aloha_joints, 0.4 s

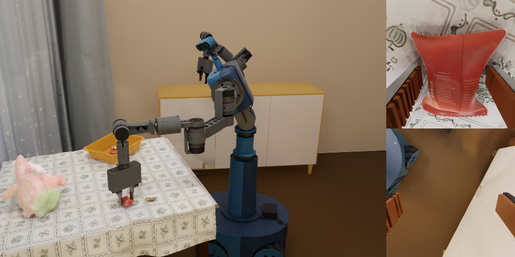R joints 74 -2 -113 107 126 -11, 306 -486 246, 11 1 -99, 60 -80 6, 68. L joints -27 25 -42 -91 89 60, 475 755 21, 0 0 -100, -61 -79 0, 45. Base. Head 35 42. Camera 16 2032 818, 13 -93 -34, -99 -14 0
[-0.476, 0.442, -0.738, -1.580, 1.545, 1.048, 0.67, 1.287, -0.038, -1.971, 1.861, 2.190, -0.188, 1.00, 0.000, 0.000, 0.000, 0.616, 0.741]

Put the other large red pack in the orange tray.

[-0.476, 0.441, -0.740, -1.580, 1.544, 1.039, 0.59, 1.287, -0.038, -1.971, 1.861, 2.190, -0.188, 1.00, 0.000, 0.000, 0.000, 0.616, 0.741]
